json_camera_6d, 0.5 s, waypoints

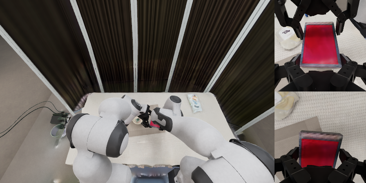R 186 259 962, -12 65 75, -22 71 -66, 85. L 121 246 978, 69 60 39, -31 74 -59, 80. Camera 1067, -3 -64 -77
{"right": {"position": [0.186, 0.259, 0.962], "rotation": [0.967, 0.250, -0.058, -0.224, 0.713, -0.664], "gripper": 0.085}, "left": {"position": [0.121, 0.246, 0.978], "rotation": [0.649, -0.290, -0.703, -0.312, 0.742, -0.594], "gripper": 0.080}}

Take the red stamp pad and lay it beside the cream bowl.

{"right": {"position": [0.238, 0.240, 0.926], "rotation": [0.968, 0.243, -0.056, -0.219, 0.721, -0.657], "gripper": 0.085}, "left": {"position": [0.122, 0.246, 0.979], "rotation": [0.648, -0.295, -0.702, -0.311, 0.739, -0.598], "gripper": 0.040}}
